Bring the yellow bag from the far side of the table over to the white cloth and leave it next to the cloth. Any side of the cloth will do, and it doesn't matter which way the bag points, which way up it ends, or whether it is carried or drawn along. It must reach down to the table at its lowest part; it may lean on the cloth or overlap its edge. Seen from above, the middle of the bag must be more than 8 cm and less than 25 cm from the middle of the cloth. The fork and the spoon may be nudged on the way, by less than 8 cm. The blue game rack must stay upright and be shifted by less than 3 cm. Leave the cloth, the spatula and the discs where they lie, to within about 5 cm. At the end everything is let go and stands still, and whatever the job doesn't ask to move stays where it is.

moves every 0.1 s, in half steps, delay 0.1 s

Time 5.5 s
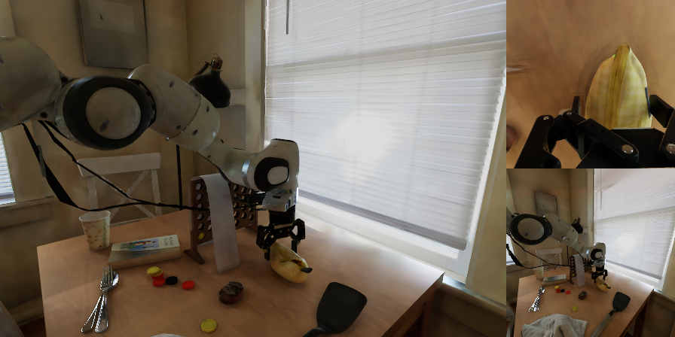C514 R517615437499600498591502541088e434505363

R506518504504496499500
R505514502
R505512502
R505510502
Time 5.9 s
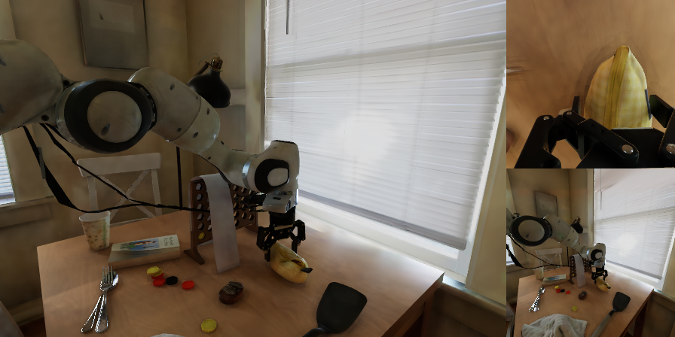C514 R517615437499600498591502542088e434506363

R505510502504496499460
R505510502504496499460
R503508501504496499460
R502506499504498499460
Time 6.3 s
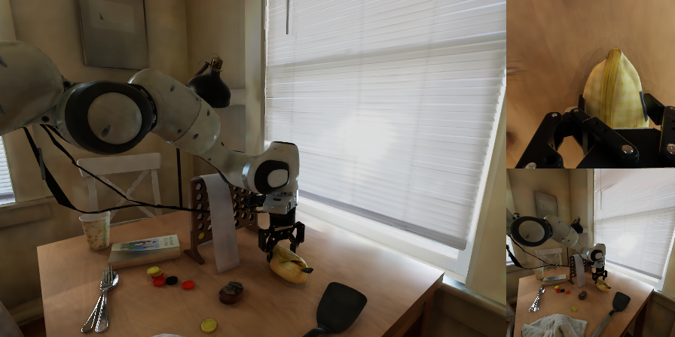C514 R517616437500600499591501542074e434507363

R502506499502498499460
R502506499502498499460
R499506498502500499460
R499506498
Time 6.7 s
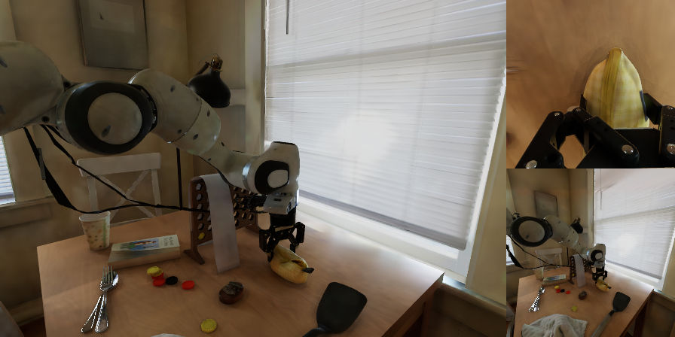C514 R518616437500600499590500543073e434507363

R499506498
R499506498
R497506497
R497492497
R496478495
R487448488
R477422479
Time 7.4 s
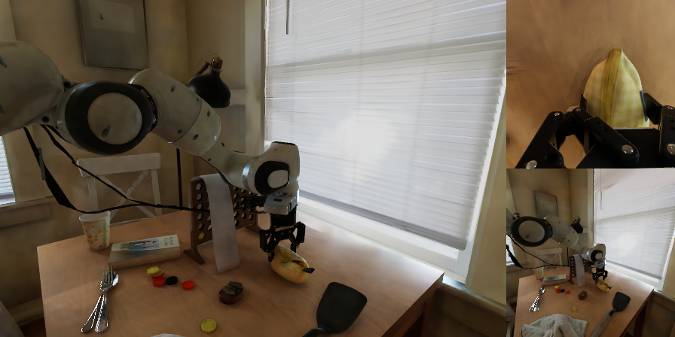C514 R518616437501600500590500543073e434506363

R445398450499494503490
R413380421499488503490
R381390393497480503490
R353410367496474506490
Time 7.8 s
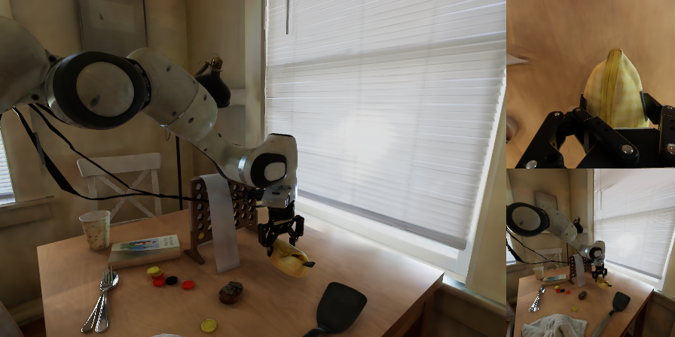C514 R517608435503600502589496546073e432495361

R314452338491470510490
R284498315488468513490
R259534305484466514490
R245548307483466517490
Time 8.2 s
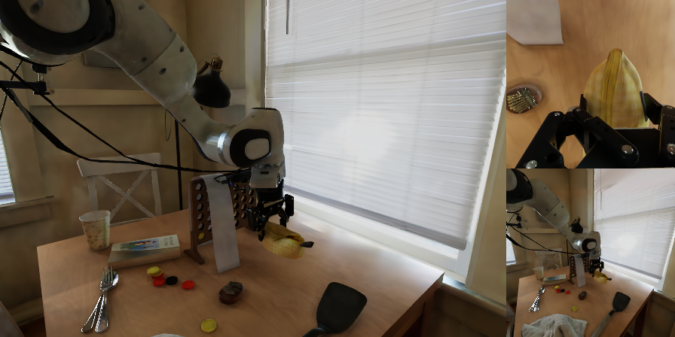C514 R510593428508599507582490556072e425474354

R243542318484464514490
R258518342486464509490
R287482379494464502490
R308456407499464498490
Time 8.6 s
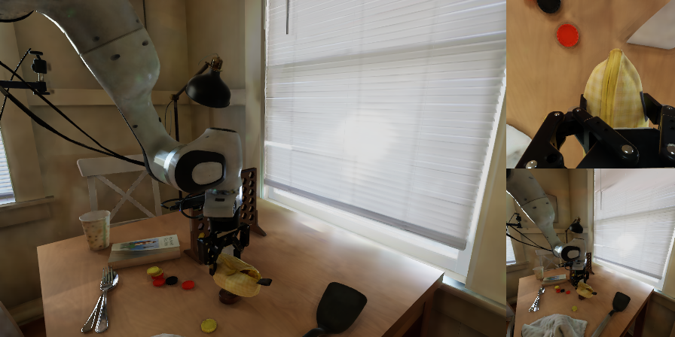C514 R476605404499600500571501570072e415458346

R318454424500464496490
R321462430500464496490
R346480440500468496490
R370496448500474496490
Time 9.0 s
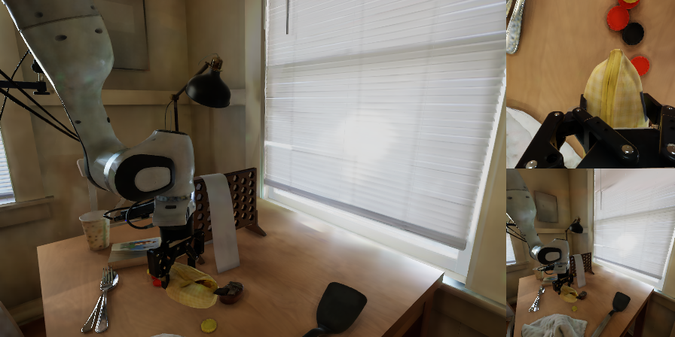C514 R453604395498600500560501580072e406450340

R411506462500482496490
R444512476500490496490
R470508488500496496490
R486508497
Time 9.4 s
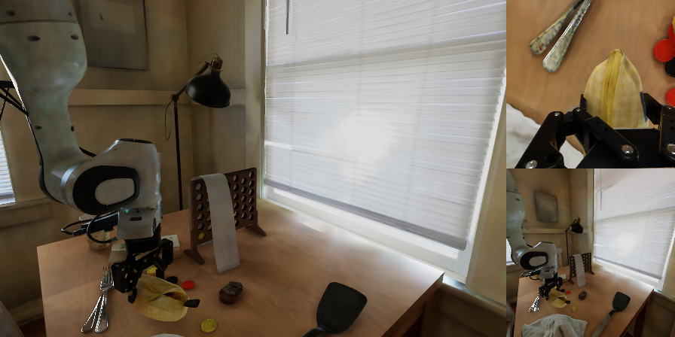C514 R436608388498600500551501586072e402448339

R494502502
R500496504
R500490504
R500486506
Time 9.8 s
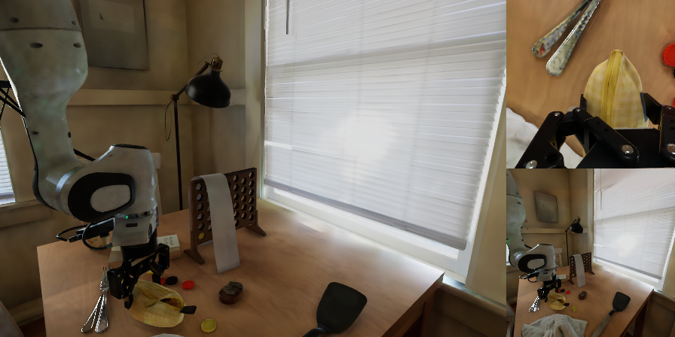C514 R435611387498600500550501586072e403449341

R500486506
R500486506
R500486506
R501486504
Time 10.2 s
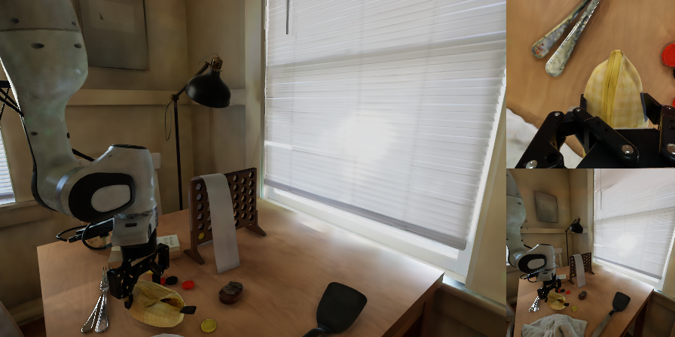C514 R435611387499600500551501586072e403449341

R503486503
R503488501
R501492497
R498496494
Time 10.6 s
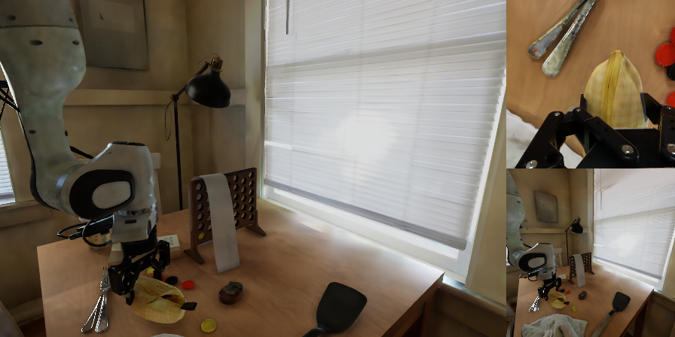C514 R435609389500600501551499586072e402448340

R495500493
R495502491
R495502491
R496500495
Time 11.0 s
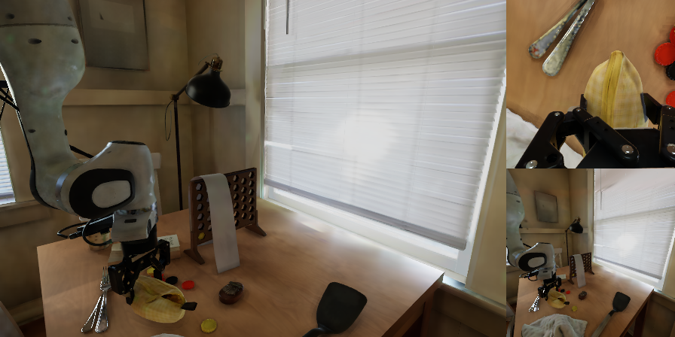C514 R435609388500600500551500586072e401448340

hold
hold
hold
hold
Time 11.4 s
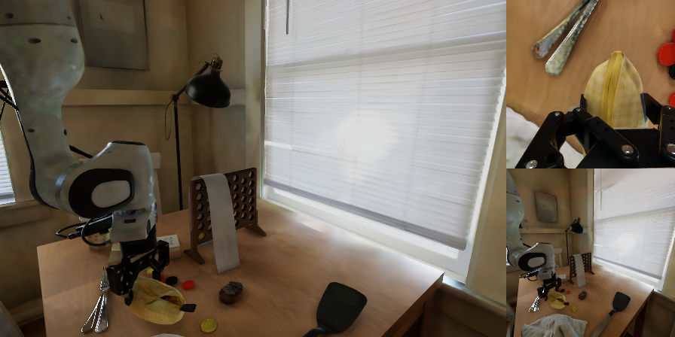C514 R435609388500600500551500586072e401448340

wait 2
R500512500
R500522500
R500534500
R501546502
R504548505
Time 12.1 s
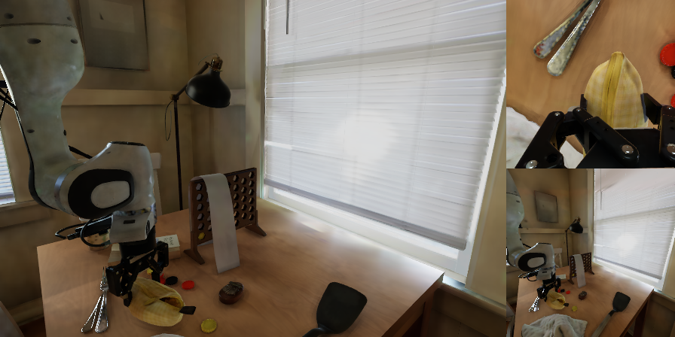C514 R434610387500600499551501586072e402448340

R506546511
R509538514
R513528517
R513522519
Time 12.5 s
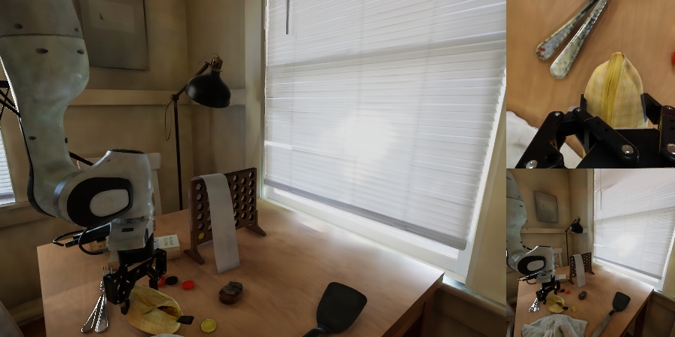C514 R433613385499600498551502586072e403450343

R513520519
R513518517
R513520517
R509518514
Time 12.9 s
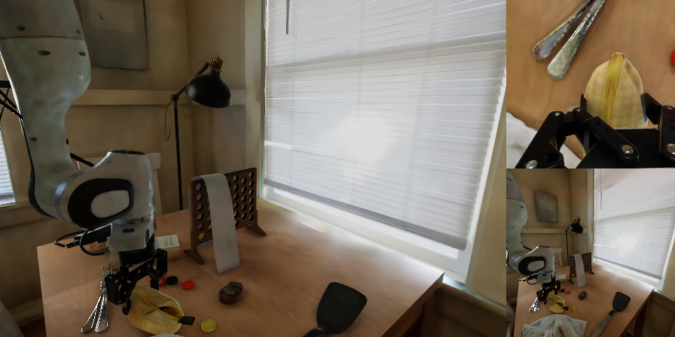C514 R434614386499600499551501586072e404450343

R506516511
R502512506
R501508502
R500504500
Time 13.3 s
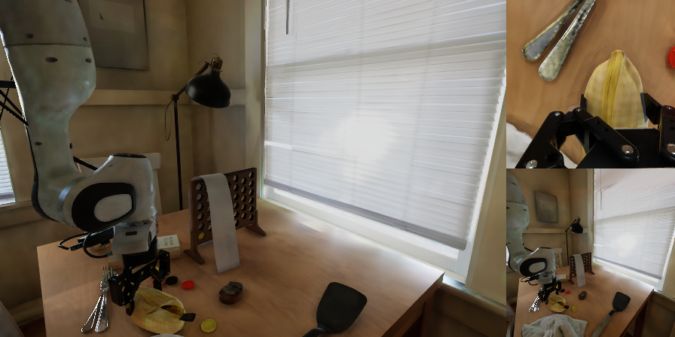C514 R435615388500600500551500586072e405452345

hold
hold
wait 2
R499500498500500500516
R499500498500500500516
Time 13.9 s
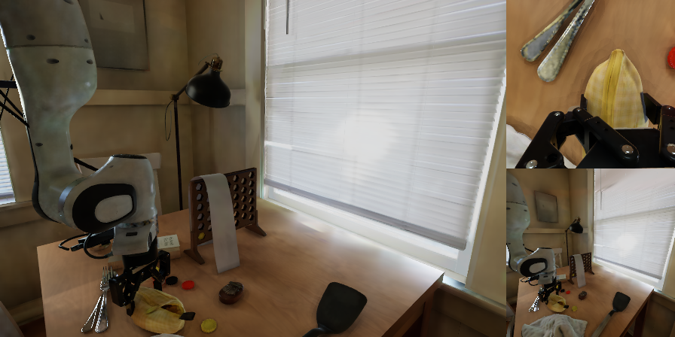C514 R435616388500600500551500586072e405452345

R499500498500500500516
R499500498500500500512
hold
R500494500
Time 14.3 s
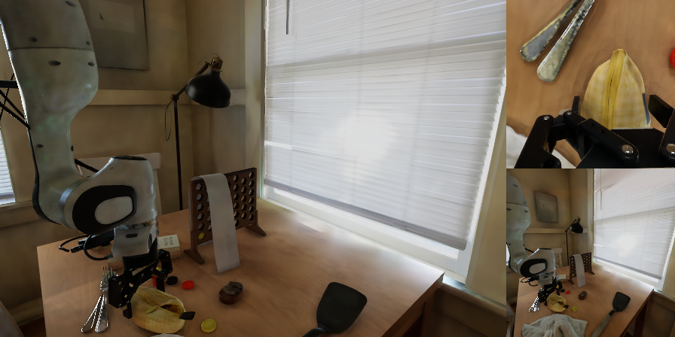C514 R435617388500600500551500586088e406453346

R500494500
R500494500
R499494498
R499494498
R499494498
R499494498
R499488498
R499480498
R497464497
R495450493
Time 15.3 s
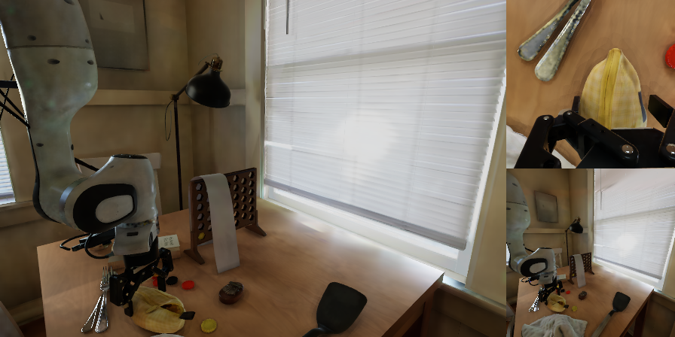C514 R435616388500600500551499586088e405452346

R492424490
R489400487
R486382486
R485374482
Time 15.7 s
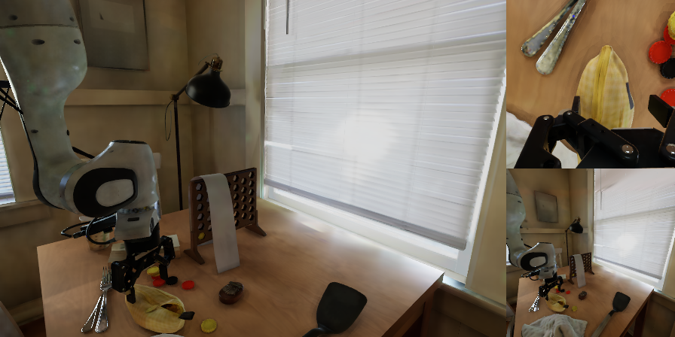C514 R437607390502600501551498586088e400447339

R483382478
R483396477
R483422477
R483442478498498505500
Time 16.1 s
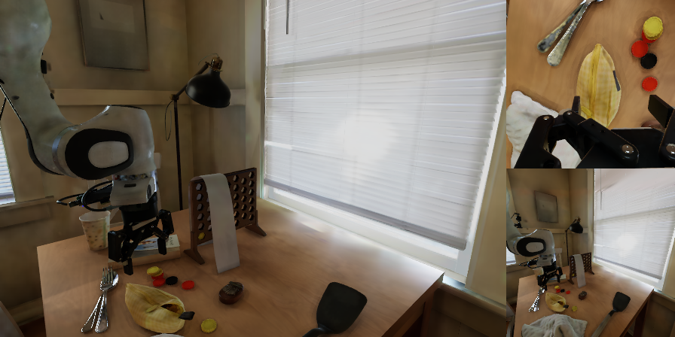C514 R437592390502600501552498586088e391440328

R484468480498498505500
R486484484498498505500
R486496486498498507500
R488500485498498507500
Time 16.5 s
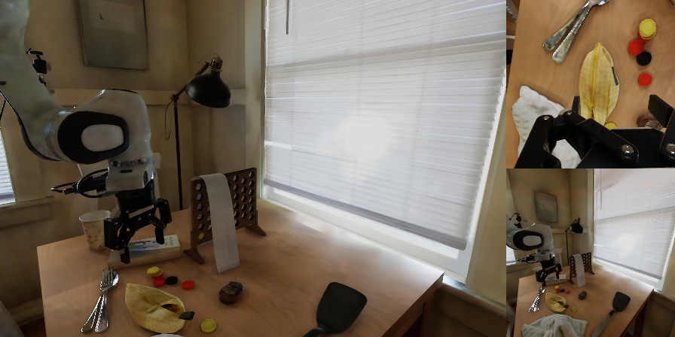C514 R436585390503600501552498586088e385438322

R489500487498498507500
R489500487498498505500
R492498490
R493498494
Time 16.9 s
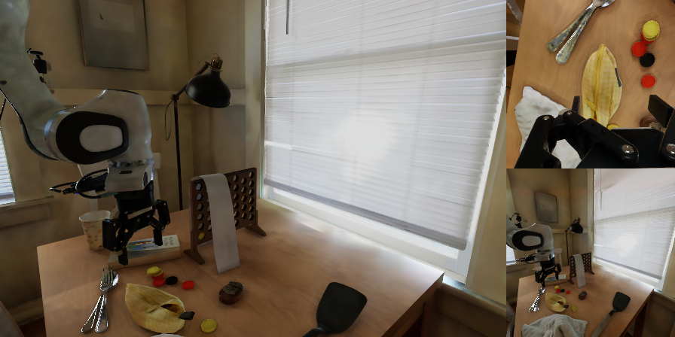C514 R435585388501600500551499586088e385438321

R497498497
hold
hold
hold
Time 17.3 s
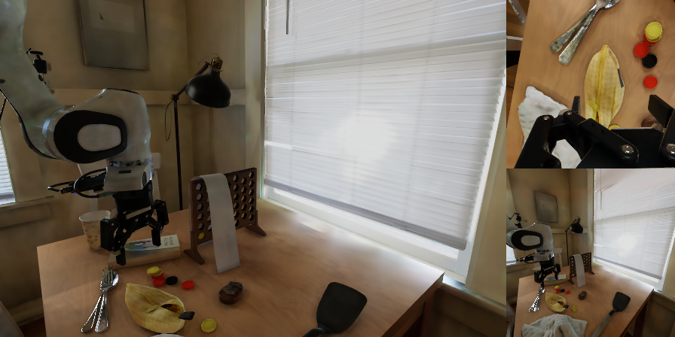C514 R435585388500600500551500586088e385438321

hold
hold
hold
hold
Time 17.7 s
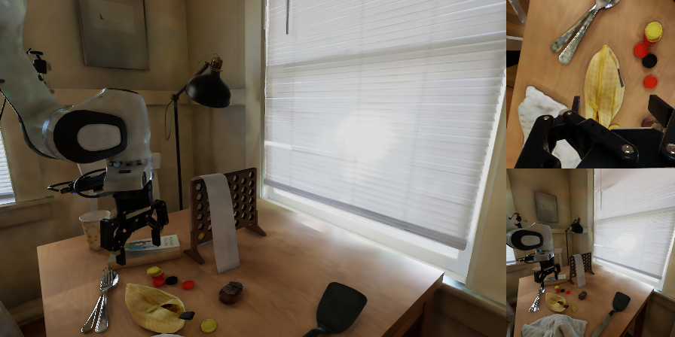C514 R435585388500600500551500586088e385438321

hold
hold
hold
hold
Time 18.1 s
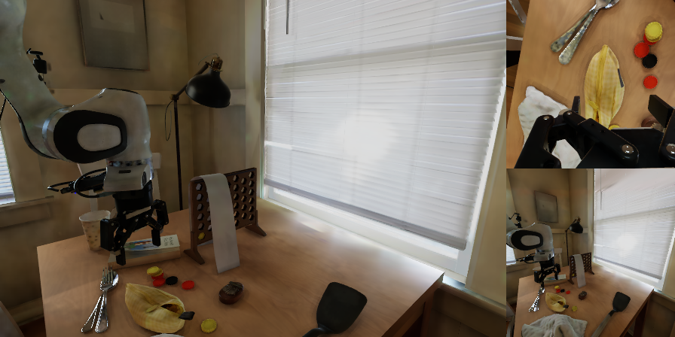C514 R435585388500600500551500586088e385438321

hold
hold
hold
hold
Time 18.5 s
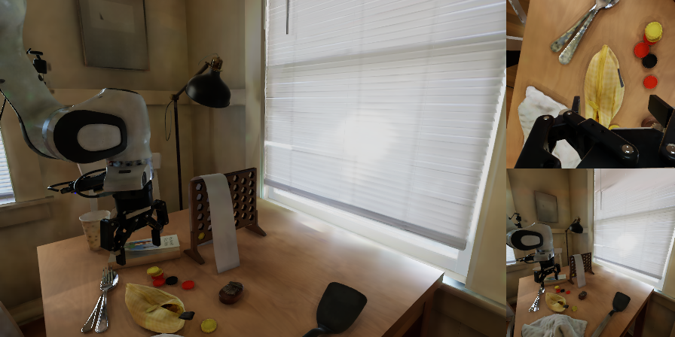C514 R435585388500600500551500586088e385438321

done
